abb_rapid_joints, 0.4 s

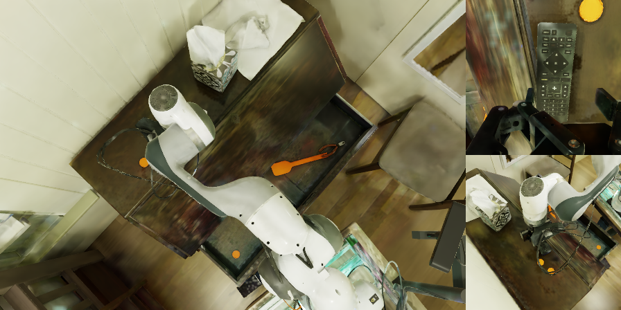R joints 1 34 5 -67 -3 101 96, 723 46 450, -1 0 -100, 100 1 -1, 77. Camera 408 80 1576, 14 -10 -98, -60 -80 0
MoveAbsJ [0.5,33.6,4.6,-67.3,-2.7,100.7,95.8], vmax, fine, tool0;
g_MoveTo 77.2;

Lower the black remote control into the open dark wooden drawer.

MoveAbsJ [0.6,31.7,4.6,-73.3,-2.5,105.1,96.9], vmax, fine, tool0;
g_MoveTo 77.8;
